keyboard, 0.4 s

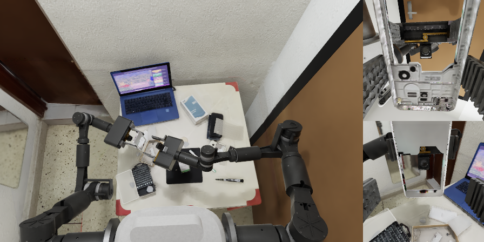R -143 1080 338, -89 25 39, 41 2 91, 80. L -200 1061 363, 90 -14 -41, 41 -2 91, 62. Camera 1358, 0 92 40, 100 0 0

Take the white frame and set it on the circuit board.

R> a7 r5 w1 i2 q1 j2 L> a5 r7 w2 k3 q2 l2 x11
